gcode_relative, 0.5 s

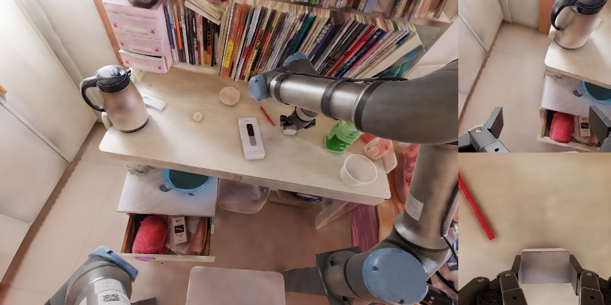R 567 -369 36, 30 -8 -95, -24 -97 0, 48. L 376 447 416, 47 -2 -88, 1 -100 2, 88. Camera 57 42 770, 49 -15 -86, -17 -98 7

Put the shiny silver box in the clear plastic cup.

T1 G91 G1 X-73.1 Y-17.6 Z79.2 A0.7 B0.9 C-9.6 S8.2
